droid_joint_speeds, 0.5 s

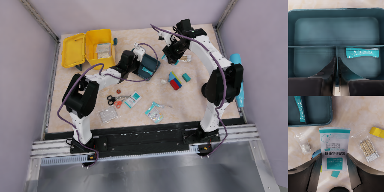R joints 11 114 99 -52 -17 -34, 438 -191 120, 32 37 -87, 75 -66 -1, 55. L joints -33 121 75 9 4 4, 453 5 37, 63 -49 -59, -62 -78 -1, 3. Camera -36 -3 840, 34 -1 -94, -8 -100 -2

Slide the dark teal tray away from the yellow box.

[0.00, 0.00, 0.00, 0.00, 0.00, 0.00, 0.85, 0.00, -0.06, 0.04, -0.09, 0.00, 0.00, 0.81]
